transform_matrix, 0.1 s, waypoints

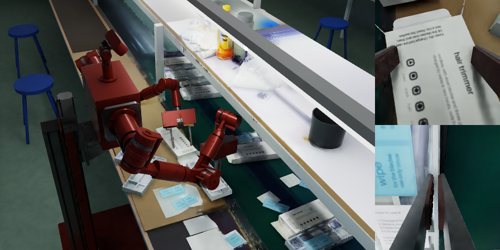R 400 -197 47, -1 -1 -100, 100 6 -1, 4. L 326 47 50, -12 -64 -76, -98 18 0, 80. Camera -258 -1452 1267, 31 76 -56, 93 -38 0
right matrix: -0.060 0.998 -0.012 0.400 0.998 0.060 -0.010 -0.197 -0.010 -0.013 -1.000 0.047; gripper: 0.004
left matrix: -0.139 -0.984 -0.116 0.326 -0.749 0.181 -0.637 0.047 0.647 -0.002 -0.762 0.050; gripper: 0.080

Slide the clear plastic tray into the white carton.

right matrix: -0.069 0.998 -0.011 0.391 0.998 0.069 -0.010 -0.146 -0.009 -0.012 -1.000 0.042; gripper: 0.000
left matrix: -0.140 -0.984 -0.106 0.326 -0.756 0.176 -0.631 0.047 0.640 -0.009 -0.769 0.051; gripper: 0.079
